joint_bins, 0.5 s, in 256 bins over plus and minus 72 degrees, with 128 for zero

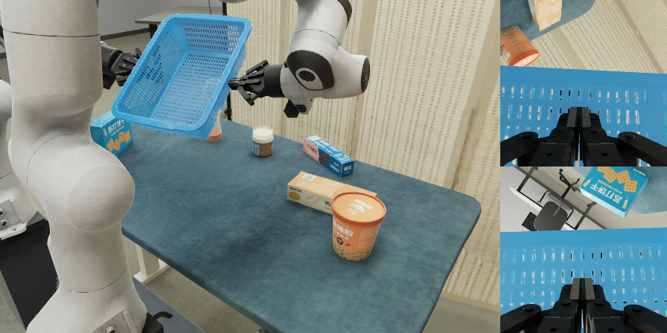R joints -3 8 -12 -124 67 82 -35, 485 -127 335, -12 97 -22, -81 -22 -54, 1. L joints 22 -27 -9 -162 -92 105 -58, 415 126 327, 44 -87 -22, 81 27 53, 1. Camera -188 -780 626, 65 58 -49, 67 -74 -1

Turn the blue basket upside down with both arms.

128 140 135 137 137 115 99 0 133 155 140 147 144 99 165 0
